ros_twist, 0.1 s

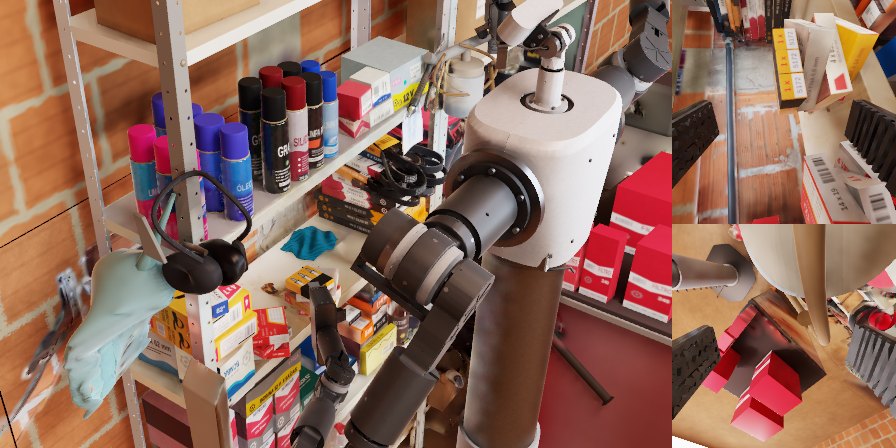R 338 -504 484, -2 0 -100, 65 -76 -1, 80. L 414 128 105, 72 -66 -19, -14 14 -98, 80. Camera -511 1331 1360, 48 -67 -57, -81 -59 0

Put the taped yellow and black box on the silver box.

right_twist: {linear: {x: 0.000, y: 0.000, z: 0.000}, angular: {x: 0.00, y: 0.00, z: 0.00}}
right_gripper: {position: 0.080}
left_twist: {linear: {x: -0.055, y: -0.024, z: 0.027}, angular: {x: -0.01, y: 0.16, z: 0.06}}
left_gripper: {position: 0.080}
